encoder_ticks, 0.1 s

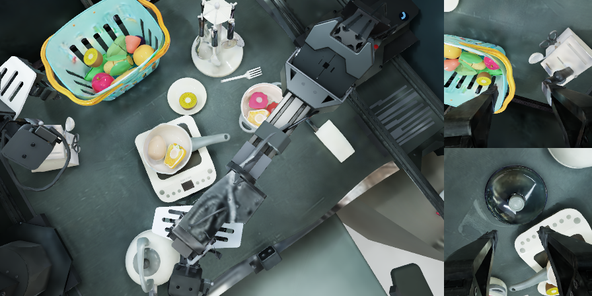R joints 17 47 -51 -2 93 -28, -140 66 115, 0 1 -100, 72 70 1, 46. L joints 32 -12 18 2 71 105, 186 179 220, 12 -20 -97, -24 95 -22, 53. Camera -123 13 716, 13 -10 -99, -58 -81 1
2244,2587,1473,2030,3103,1724,46,2409,1908,2249,2066,2861,3243,53

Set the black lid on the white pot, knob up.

2245,2606,1512,2029,3055,1730,46,2409,1908,2249,2066,2861,3243,53
